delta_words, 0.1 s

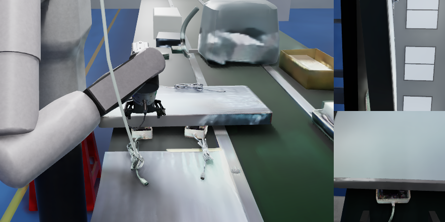R -60 411 1028, -5 69 73, 100 0 7, 70. L -243 445 1122, 100 6 0, 6 -100 5, 61. Camera 506, 0 36 93, 100 0 0

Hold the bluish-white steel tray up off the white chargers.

L down 6 near 4 tipnear 1 ccw 1 close 1
